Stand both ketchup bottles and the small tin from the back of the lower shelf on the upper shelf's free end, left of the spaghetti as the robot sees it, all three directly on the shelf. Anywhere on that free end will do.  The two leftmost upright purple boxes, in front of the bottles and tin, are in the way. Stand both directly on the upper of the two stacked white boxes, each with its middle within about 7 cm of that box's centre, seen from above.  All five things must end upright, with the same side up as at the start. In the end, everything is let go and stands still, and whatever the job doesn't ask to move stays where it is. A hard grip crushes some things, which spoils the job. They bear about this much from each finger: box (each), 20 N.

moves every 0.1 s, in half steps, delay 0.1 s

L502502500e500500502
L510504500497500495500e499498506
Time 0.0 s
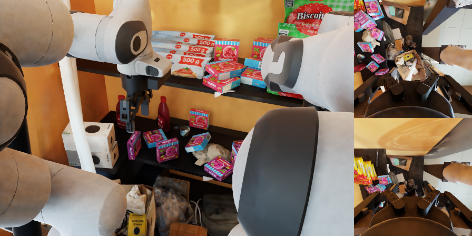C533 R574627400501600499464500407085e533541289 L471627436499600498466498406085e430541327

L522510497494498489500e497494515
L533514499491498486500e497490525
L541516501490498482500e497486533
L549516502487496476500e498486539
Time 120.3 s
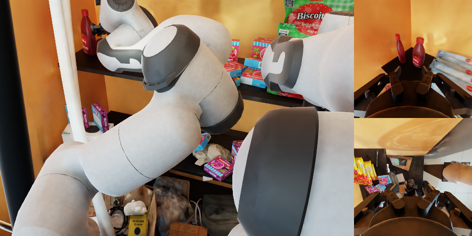C533 R574627400501600499464500407085e533541289 L438597527474555579595501531062e504565378

L495526466493504497500
L490538461491504496500
L484552446487504495500
L490528463493504497500
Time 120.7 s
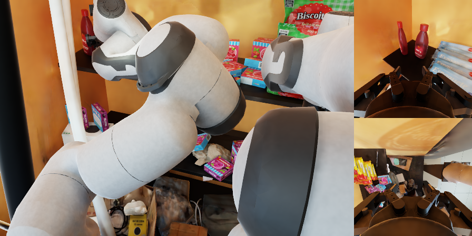C533 R574627400501600499464500407085e533541289 L436603520477560577596500528062e503562373

L498530472493504497500
L499546467491504498500
L495562456489504496500
L498536474493502497500
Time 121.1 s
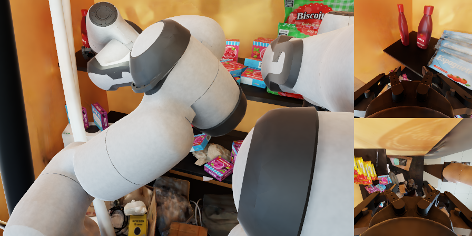C533 R574627400501600499464500407085e533541289 L435612513480566573597501526062e502560369

L504536481495502497500
L504550481493502497500
L506570472491502498500
L504540483
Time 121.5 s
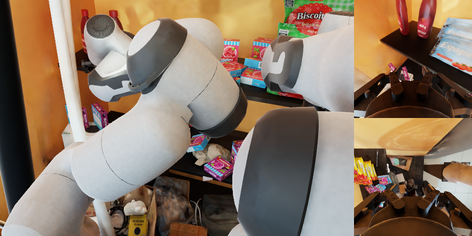C533 R574627400501600499464500407085e533541289 L436625506483571569597500524062e502559368

L510538492496500499500
L512554491493500497500
L516572488493500497500
L507542494
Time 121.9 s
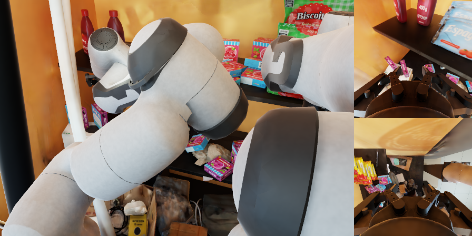C533 R574627400501600499464500407085e533541289 L439636504484574566597500524062e502560369

L513538501498500498500
L517552502496498499500
L523570503
L513542505498498500500
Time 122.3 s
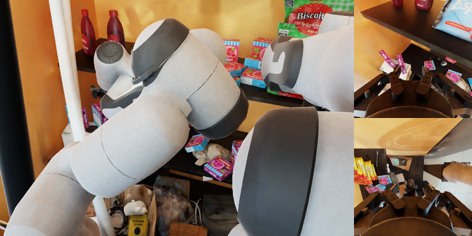C533 R574627400501600499464500407085e533541289 L442645503484575564597500524062e503561372

L516540509498498498512
L521548512498498498512
L529570510498498500509
L516544509
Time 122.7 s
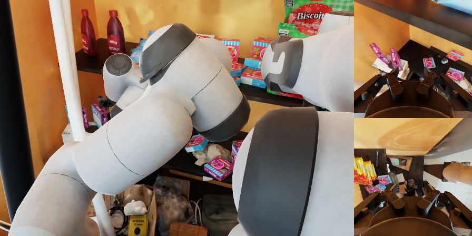C533 R574627400501600499464500407085e533541289 L446656504484577562597500525073e505565376

L519538510500500500500
L523544513
L532564516498500498500
L517544513
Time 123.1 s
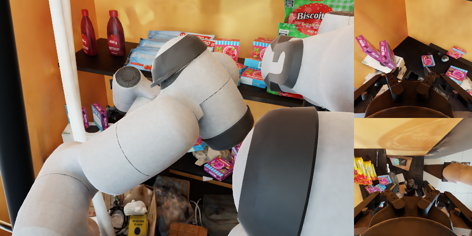C533 R574627400501600499464500407085e533541289 L452668506484578561597500525074e509573380

L520536516
L529542520
L540562522498500500500
L522542516
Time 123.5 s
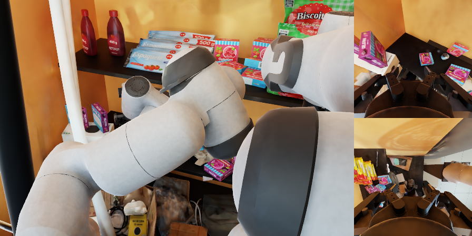C533 R574627400501600499464500407085e533541289 L457676509484578560597500525074e512579383

L523532520
L532536526502502498500
L543556530
L523538520
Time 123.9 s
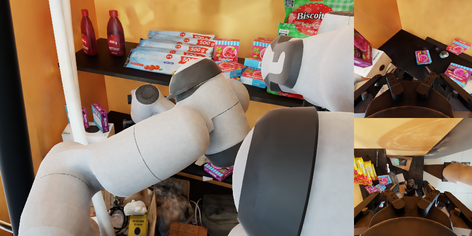C533 R574627400501600499464500407085e533541289 L465686513485578560597500524074e515587386

L525528523502500500500
L537530529502504500500
L547548537
L525536523
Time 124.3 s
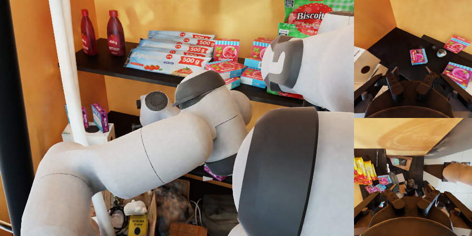C533 R574627400501600499464500407085e533541289 L471692517486578561598500522074e516594389

L528524527502502500500
L540522534
L552536544502506500500
L529530529
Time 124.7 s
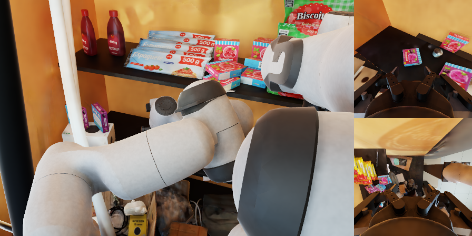C533 R574627400501600499464500407085e533541289 L480698523488578562598500520074e516600392

L529520529
L541516536502502500500
L555524547502506502500
L529524531
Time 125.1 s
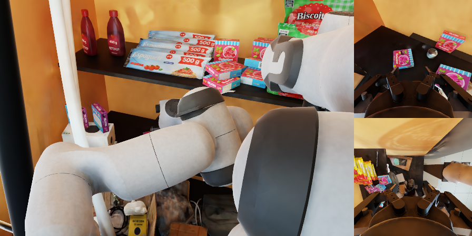C533 R574627400501600499464500407085e533541289 L489704531489577563599500516074e516607396

L529514531502502500500
L543506540502504500500
L554510550502506500500
L530512536
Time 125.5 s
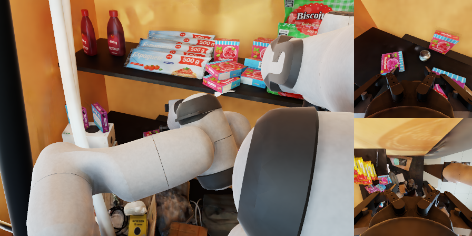C533 R574627400501600499464500407085e533541289 L498706538491576565599500513074e514613399

L520504528
L524498526500502500500e488500519
L528498527e486500521
L517502523
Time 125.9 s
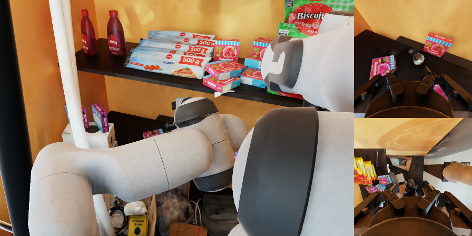C533 R574627400501600499464500407085e533541289 L503706543492576565599501512074e513616402

L512500518500502500500
L513502512
L510502510
L509502512
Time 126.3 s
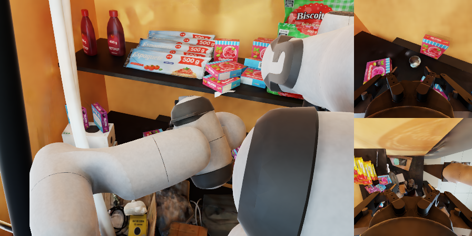C533 R574627400501600499464500407085e533541289 L506706545493575565599501511074e511617404

L509500514e491496514
L509500514500502500500e489494517
L506500509
hold
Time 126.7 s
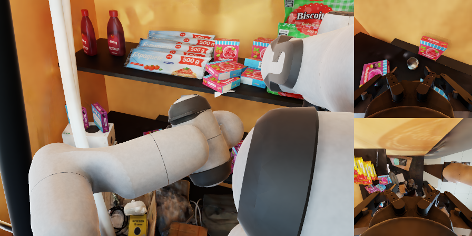C533 R574627400501600499464500407085e533541289 L508706548493575565600501510074e510617406

L502502498
hold
hold
hold
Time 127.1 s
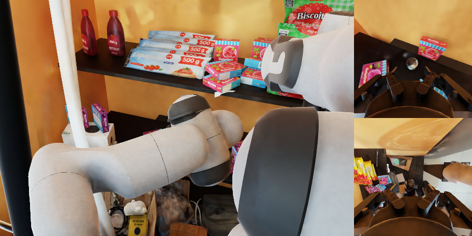C533 R574627400501600499464500407085e533541289 L508706548493575565600501510074e510618407

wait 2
L502518518498500498500
L502538536496500499500
L498548547
L497544542
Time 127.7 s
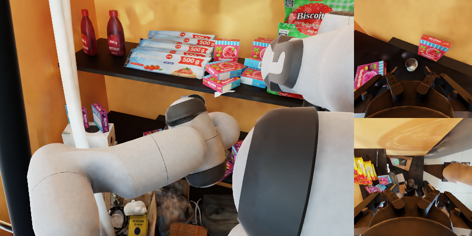C533 R574627400501600499464500407085e533541289 L507712553493577564600501510074e507622410

L503524524e473518528
L504518518e477508525
L500516518
L499518515
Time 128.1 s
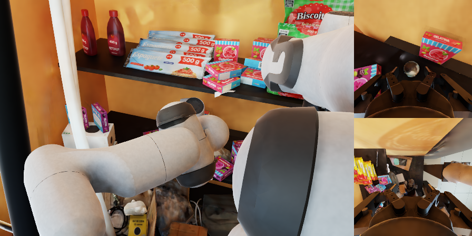C533 R574627400501600499464500407085e533541289 L507716557493577564600500510074e502627415

L501512506500500500460
L502502502500500500460
L500496502500500500462
L500500500500498500470
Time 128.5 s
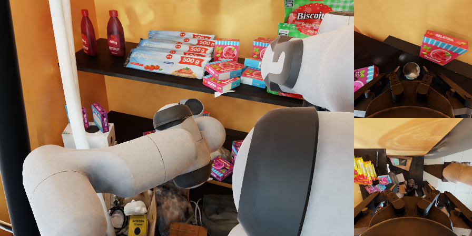C533 R574627400501600499464500407085e533541289 L507718558494577564600500510053e500629416

L500502500500498500479
L500502500500500500488
L500502500500500500488e497494505
L500502500500500500488
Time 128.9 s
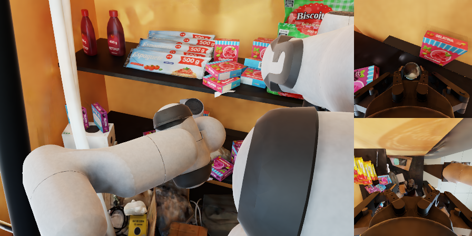C533 R574627400501600499464500407085e533541289 L507718558493577564600500510044e500629417

hold
hold
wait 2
L500482498
L500462498
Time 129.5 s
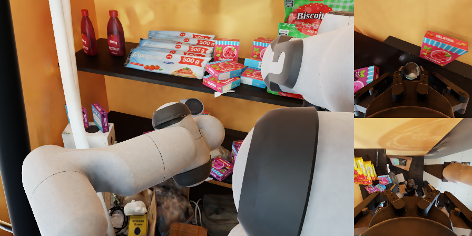C533 R574627400501600499464500407085e533541289 L507718558493577564599500510044e500627417

L500464500
L502482500
hold
hold
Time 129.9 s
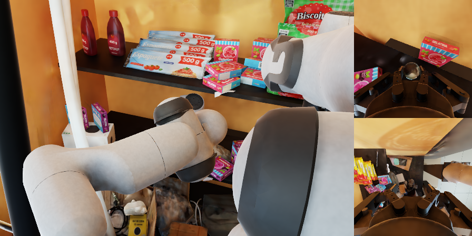C533 R574627400501600499464500407085e533541289 L507714558494577563600500510044e501624416

L501492504
L501492504
L498496502
hold
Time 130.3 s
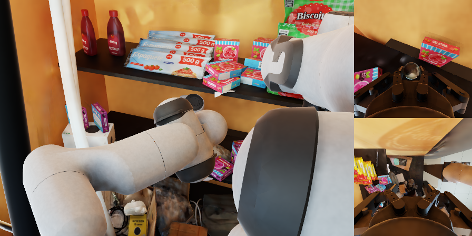C533 R574627400501600499464500407085e533541289 L507713558493577564600500510044e502623416

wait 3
L488494474500494500490
L476490448500490500490
L470486427500488502490
L470484429500488502490
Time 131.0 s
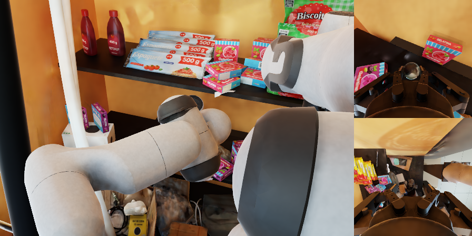C533 R574627400501600499464500407085e533541289 L504712552490577563599500515044e505620413

L466484436500486500490
L475490460498492500490
L477486460500492500490
L471482453500488500490
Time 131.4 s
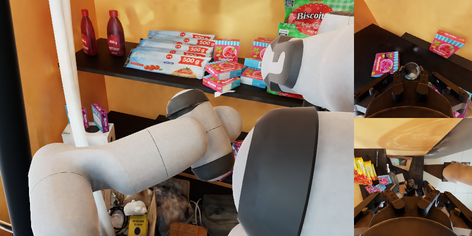C533 R574627400501600499464500407085e533541289 L499709540485577562597500523044e511612405

L462478437500486502490
L480484455500490500490
L475482460500490500490
L462478459500488500490
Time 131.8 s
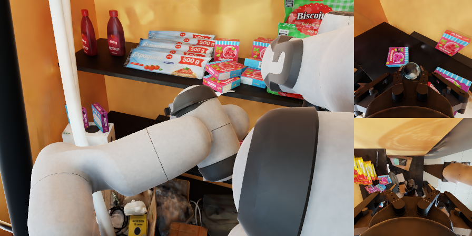C533 R574627400501600499464500407085e533541289 L492706530480577561595500532044e515605397

L457470444500484500490
L479478458500490500490
L476478464498492502490
L461474463500488500490
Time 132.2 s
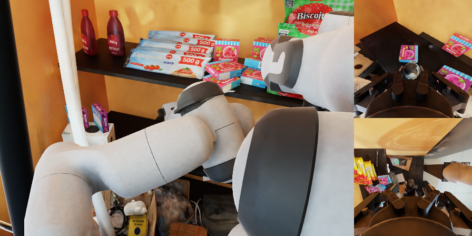C533 R574627400501600499464500407085e533541289 L486701521474576559592500540044e517599391

L451464451500484500490
L475474462498492500490
L461464461498490500490
L435448457500484500490
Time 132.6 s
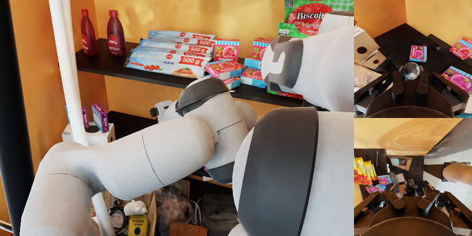C533 R574627400501600499464500407085e533541289 L478695513470577557588500547044e517594386

L411428450498484500490
L424428453500490500490e480428476
L423428467500494500490
L417426477500494500490
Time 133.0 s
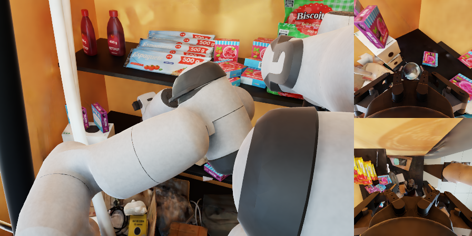C533 R574627400501600499464500407085e533541289 L461682504464576554583500556044e515583381

L423418486498494500490
L432414488498496500490
L441408492500496500490
L444406498500494498490
